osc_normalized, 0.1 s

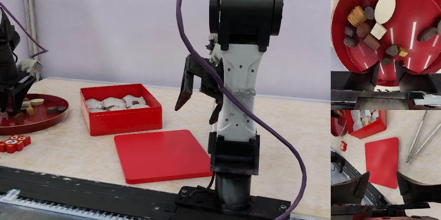R 235 -182 113, 40 62 -68, 45 -78 -44, 86. L 333 398 27, 27 -5 -96, -16 -99 1, 49. Camera -683 -397 435, 90 28 -32, 30 -95 0

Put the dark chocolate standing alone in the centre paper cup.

[0.000, 0.000, 0.000, 0.000, 0.000, 0.000, -0.92, 0.000, 0.000, 0.000, 0.000, 0.000, 0.000, -0.10]
